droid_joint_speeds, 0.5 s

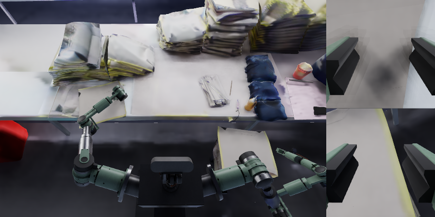R joints 71 -74 4 -99 58 107 -31, 229 -829 59, 58 -3 -81, -33 -92 -20, 43. L joints 24 65 -30 -60 -48 76 -66, 734 410 21, 39 14 -91, 35 -94 0, 49. Camera -165 28 1320, 52 0 -86, 0 -100 0

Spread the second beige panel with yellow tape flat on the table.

[0.00, 0.00, 0.00, 0.00, 0.00, 0.00, 0.00, 0.41, 0.00, 0.00, -0.01, -0.02, 0.02, -0.02, -0.01, 1.00]
